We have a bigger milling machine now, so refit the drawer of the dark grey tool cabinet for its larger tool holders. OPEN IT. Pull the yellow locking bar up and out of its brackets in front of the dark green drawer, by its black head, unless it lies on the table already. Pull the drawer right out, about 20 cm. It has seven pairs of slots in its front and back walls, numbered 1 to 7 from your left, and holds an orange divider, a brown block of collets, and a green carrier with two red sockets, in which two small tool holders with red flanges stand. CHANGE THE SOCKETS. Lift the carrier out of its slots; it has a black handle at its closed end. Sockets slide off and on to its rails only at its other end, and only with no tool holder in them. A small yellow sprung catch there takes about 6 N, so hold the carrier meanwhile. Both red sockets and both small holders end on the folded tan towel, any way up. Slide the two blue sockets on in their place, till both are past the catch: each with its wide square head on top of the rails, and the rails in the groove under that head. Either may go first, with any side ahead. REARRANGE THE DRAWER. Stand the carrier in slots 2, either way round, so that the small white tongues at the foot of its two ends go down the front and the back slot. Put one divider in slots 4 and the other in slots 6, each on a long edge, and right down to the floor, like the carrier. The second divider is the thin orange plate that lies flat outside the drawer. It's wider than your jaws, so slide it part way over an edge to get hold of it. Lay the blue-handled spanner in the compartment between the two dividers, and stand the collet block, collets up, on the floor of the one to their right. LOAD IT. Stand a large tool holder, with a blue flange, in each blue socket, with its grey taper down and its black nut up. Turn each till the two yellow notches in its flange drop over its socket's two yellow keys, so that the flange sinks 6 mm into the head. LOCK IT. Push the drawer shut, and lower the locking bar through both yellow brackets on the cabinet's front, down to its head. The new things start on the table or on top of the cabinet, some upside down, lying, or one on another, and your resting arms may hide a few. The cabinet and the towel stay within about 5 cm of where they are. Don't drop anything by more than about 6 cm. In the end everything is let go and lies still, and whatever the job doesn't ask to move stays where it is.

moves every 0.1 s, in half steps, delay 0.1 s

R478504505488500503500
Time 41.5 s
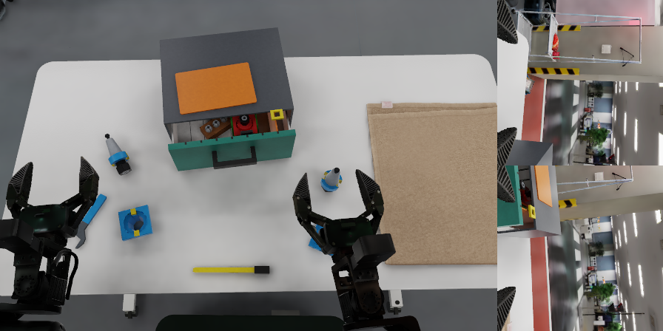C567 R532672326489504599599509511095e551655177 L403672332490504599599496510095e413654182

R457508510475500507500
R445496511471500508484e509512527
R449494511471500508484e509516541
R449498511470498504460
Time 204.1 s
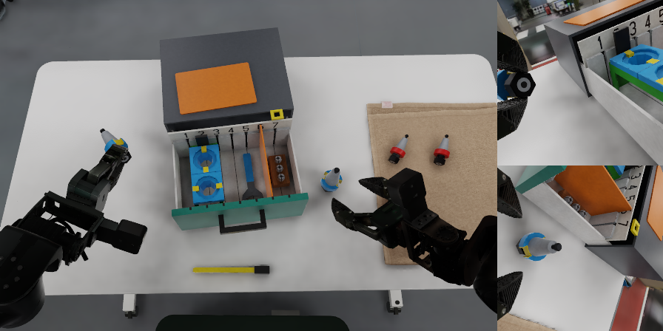C567 R544698320458564564583500555067e622603231 L430687336517554582469582452029e370612226

L520456501502482467490
L523454503502482467490
L527454503502482466490
L526456501500482466490
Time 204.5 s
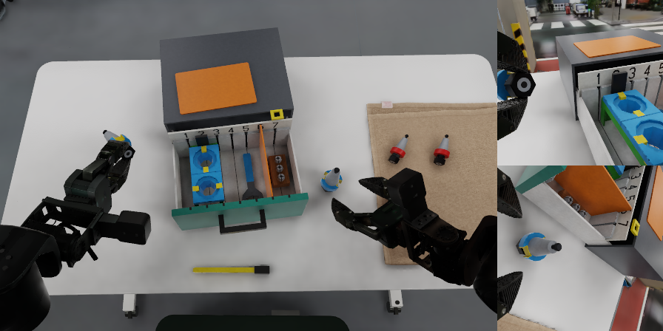C567 R544698320458564564583500555067e622603231 L433681336518551584493586450029e370612225

L529454502500482468490
L533454504500480468490
L535454504498480466490
L536454501498480466490
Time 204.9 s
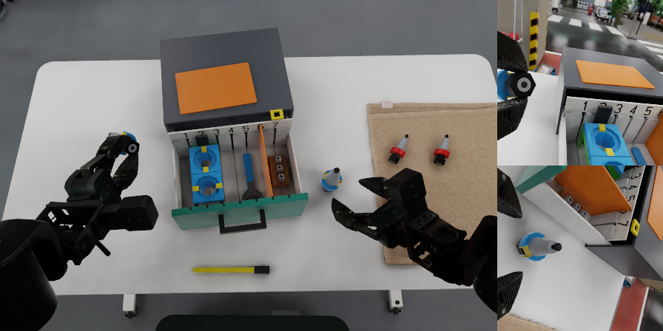C567 R544698320458564564583500555067e622603231 L438674335517549585521583448029e371614226

L531452504498480468490
L535456504496480468490
L533458504496478468490e531556506
L537460503496478466490e541568505
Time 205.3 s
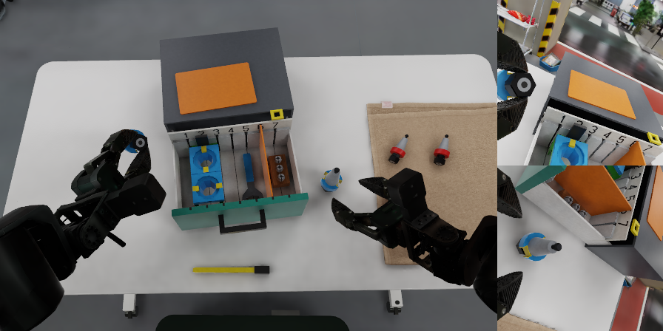C567 R544698320458564564583500555067e622603231 L443667334515550585546573450029e375620227

L536464501496478466490
L534464502496476468490
L536466499496476466490
L538470499496476466490
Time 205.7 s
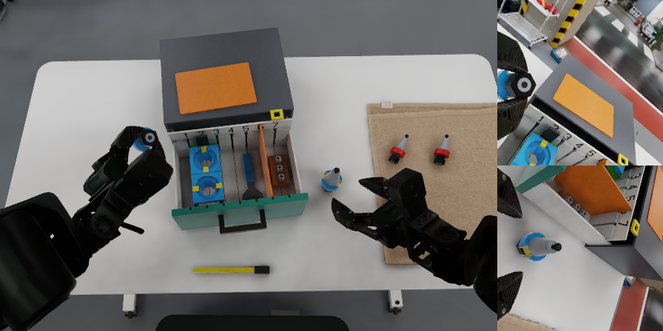C567 R544698320458564564583500555067e622603231 L450662333512552585569558456029e385635229

L536476497494476467490
L538480495494476467490e602568509
L538486495494474467490e605558505
L533494494494472469490
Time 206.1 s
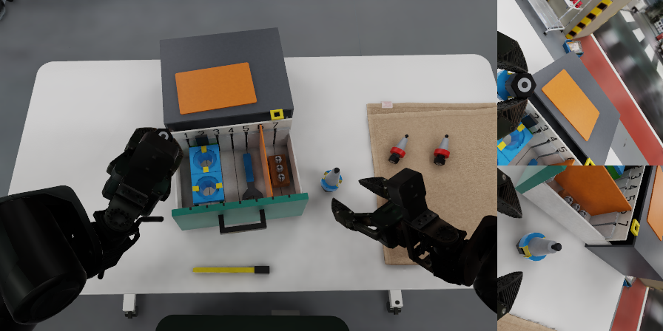C567 R544698320458564564583500555067e622603231 L456659332508554584586539467029e405650230

L537502489494472469490
L536512485492472471490
L538518483492472471490e577526472
L539528477494470472490e550520461
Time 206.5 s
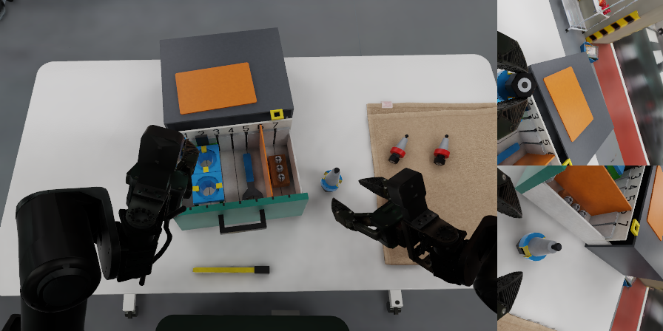C567 R544698320458564564583500555067e622603231 L464660329502556583598516487029e425659226

L533534476495472480490
L529530478494484487490
L524522483497488490490e498502482
L515518488499486492490e482500488
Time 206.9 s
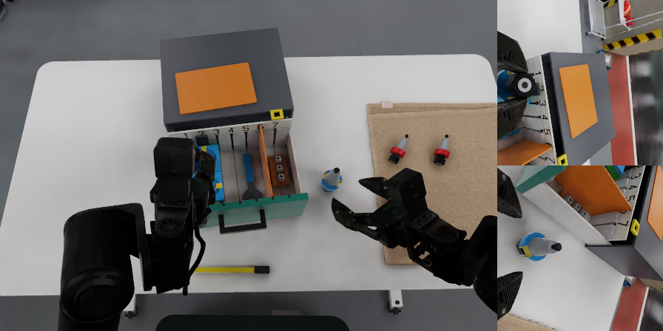C567 R544698320458564564583500555067e622603231 L468665326496559581600506501029e432661220

L516522486498492496490
L513518490499492496490
L509512493499492496490
L513510490499494496490
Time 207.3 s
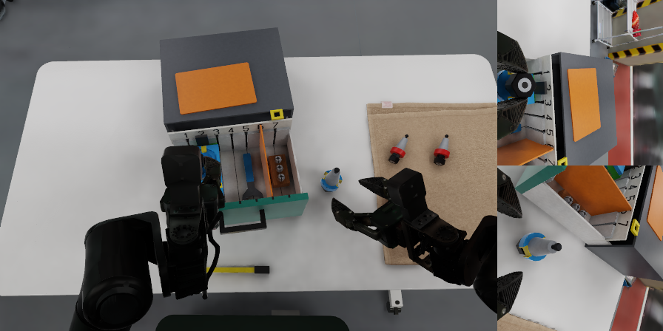C567 R544698320458564564583500555067e622603231 L470669324491560580600502509029e430661217

L509508493499494496490e494500497
L511510493499494496490e492500499
L506508497
L504502498
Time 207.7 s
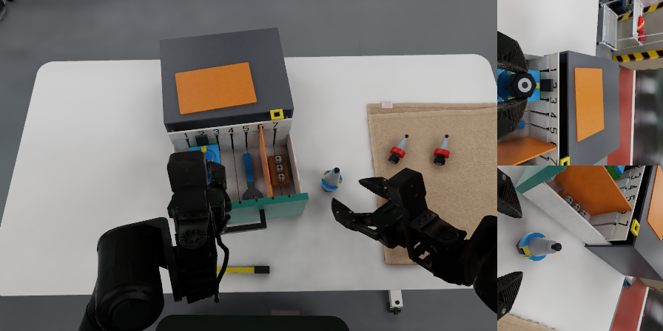C567 R544698320458564564583500555067e622603231 L472671322490560579599500513029e430661216

hold
hold
hold
L500510500500496502490
L500524498499496504490
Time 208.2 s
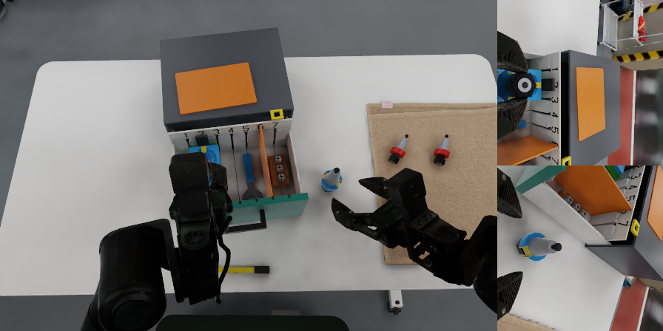C567 R544698320458564564583500555067e622603231 L471672322488560579599501514029e430662215

L505542495
L504548498
L500536498
L499532496
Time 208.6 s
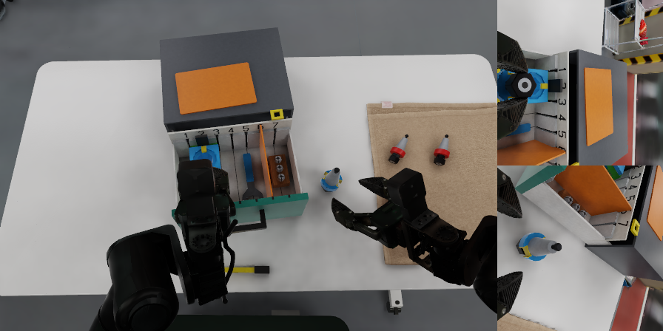C567 R544698320458564564583500555067e622603231 L472679322487560579599502515029e428662214

L500528500
L500532498e478496499
L500522498e478496503
L500518500
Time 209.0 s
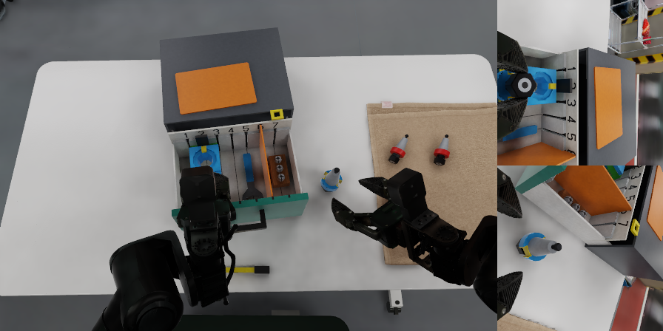C567 R544698320458564564583500555067e622603231 L472684322487561578599502515029e426661212

L500514502
L500516502
L500510500
L500510498
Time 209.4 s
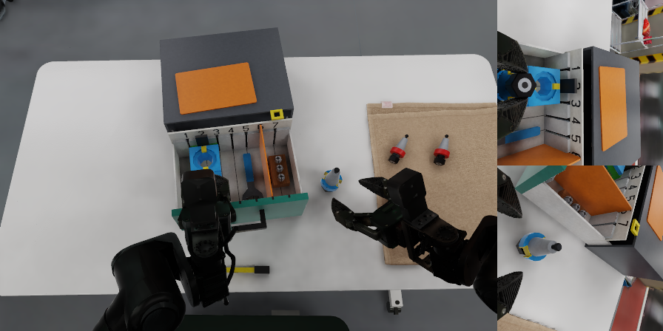C567 R544698320458564564583500555067e622603231 L472687322487561578599502515029e424661212

L500512500
L500514500
L500508500e489498505
Le489498507
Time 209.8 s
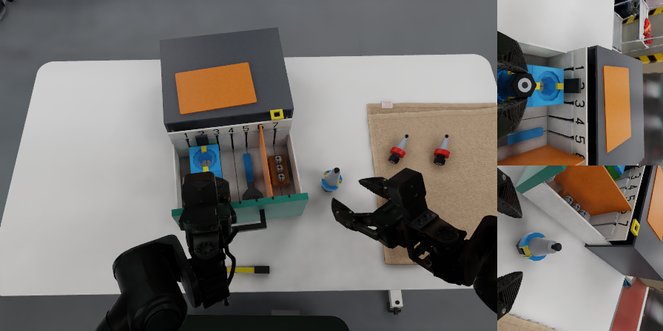C567 R544698320458564564583500555067e622603231 L472689322487561579599502515029e424661212

hold
hold
hold
L500502500500500500518
L500502500500500500518
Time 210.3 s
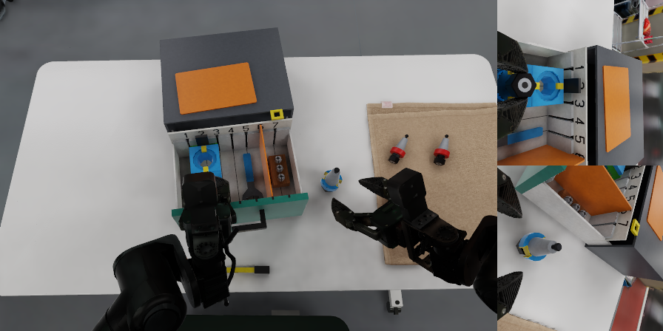C567 R544698320458564564583500555067e622603231 L472689322487560579599502514029e422661213

L500502498500500500516
L500500500500500500507
L502500500
hold
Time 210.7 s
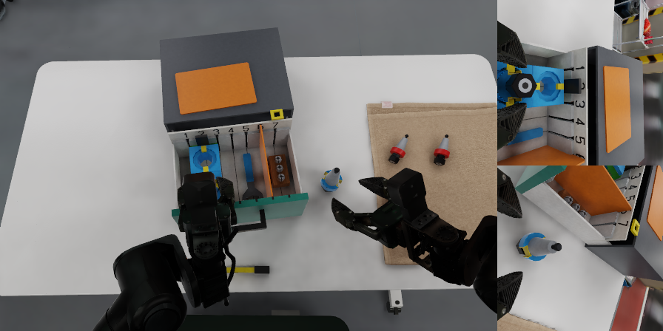C567 R544698320458564564583500555067e622603231 L472689322487560579599502515045e422661212

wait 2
L502484486
L505468473
L508460467
L508460467
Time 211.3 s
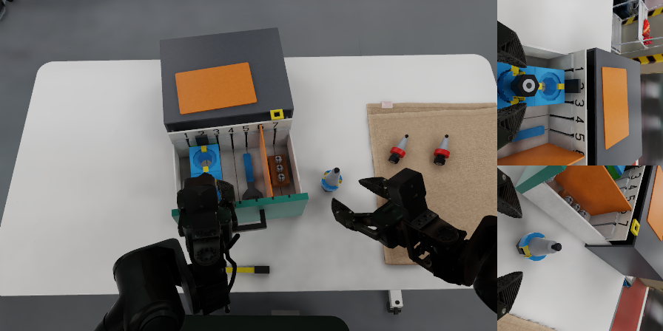C567 R544698320458564564583500555067e621604232 L472685318487560579599503515045e421660210

R492516513500508500500 L508462471508508487500
R483532526500516502500 L511462474517516476500
R477540529500510502500 L501466476519518473500
R484540530 L505468475517520474500
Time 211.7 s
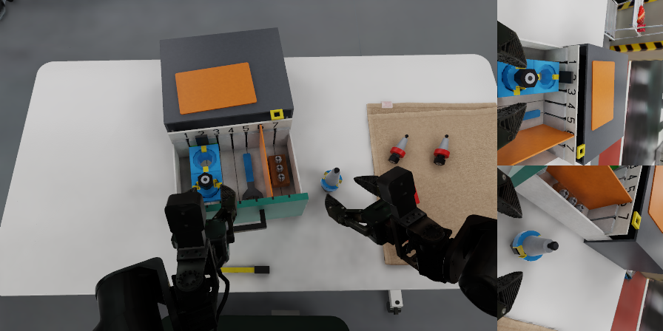C567 R540703324461564567587500550067e618608236 L476676313503553585599487504045e413658203

R490532530 L503466479517520474500
R491524523 L506466481517520474500
R496514513 L504466481517518474500
R499504504 L506466481517518474500e457460449
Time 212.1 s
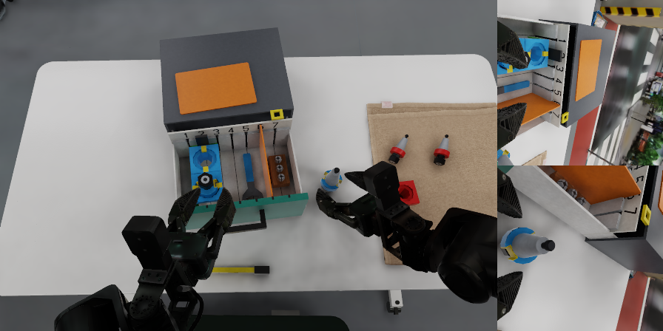C567 R538708328462564567587500550067e615612240 L478668310526538589593467487045e400650193

R500500502500500500460 L506466481517520474500
R500500500500500500460 L506468481517520474500
R500490500500500500460 L504472481517518474500
R500480500500500500460 L506472481517518472500
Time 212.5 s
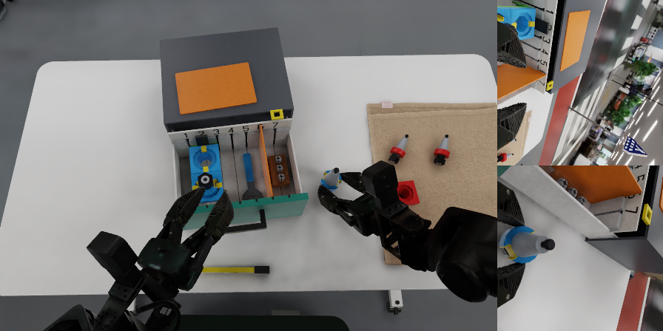C567 R539708328462564567587500550045e615612241 L481660307543521588583453470045e394644186

R501460504500500500460 L506470481515520472500
R499446508502500502460 L504470481515520474500
R495440511491496509490 L504468483517518474500
R495444509478492517490 L506470485517518472500
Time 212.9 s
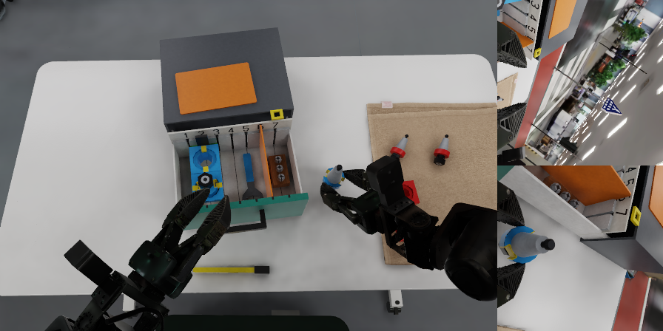C567 R539702327461566564586502550046e617608239 L483652303558499581566442452045e392641183

R497428521476492521490 L503484492510510485500
R497422527477494523490
R493418525477494523490
R491416523479496523490
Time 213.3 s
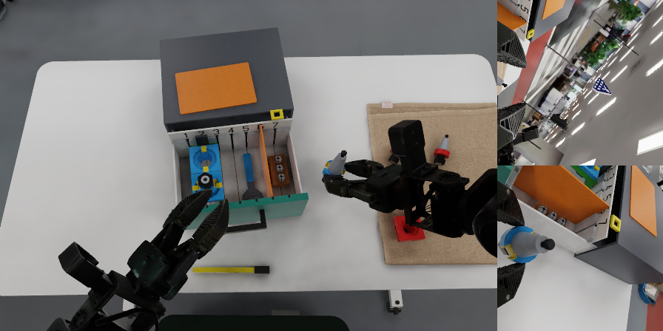C567 R537690328446570548581526553046e618602240 L484649301563489577557440445045e392641183

R494444519490498513490e497494508
R488446516490498513490e495498511
R476440501479496523490
R483448510488498516490
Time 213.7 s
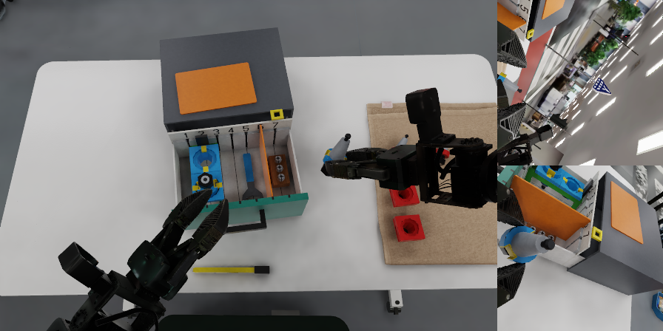C567 R534679329436568536575543550046e618599242 L484649301563489577557440445045e392641183

R485450510488500516490
R471446494479498523490
R459432495479498527490
R455436492479498527490
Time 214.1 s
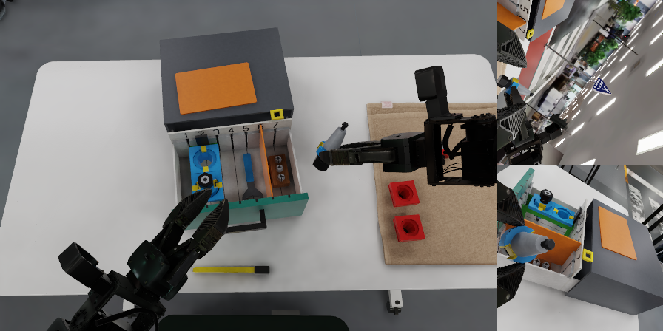C567 R529669328426562527567560544046e616598246 L484649301563489577557440445045e392641183

R449448482477498527490
R447454479477500527490
R466472486486500516490
R464478484486500516490
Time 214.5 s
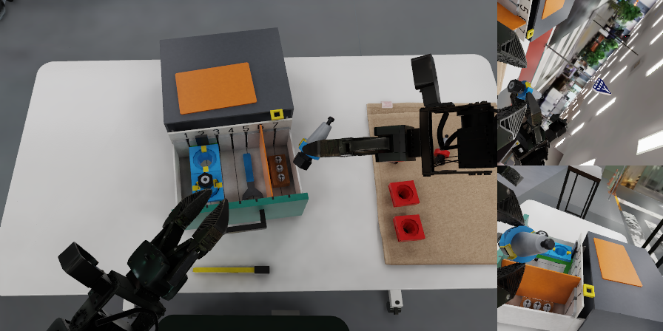C567 R519659324416551517554577533046e614598249 L484649301563489577557440445045e392641183

R451474476480502521490
R459482477484500516490
R457486477484498516490e489522507
R444480475478498521490
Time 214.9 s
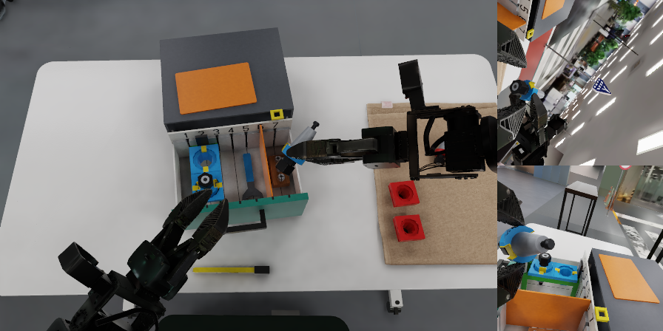C567 R510655319410542511544587522046e612600251 L484649301563489577557440445045e392641183

R455484479484498516490
R462486485486500516490
R458484487484500518490
R455486481484498516490
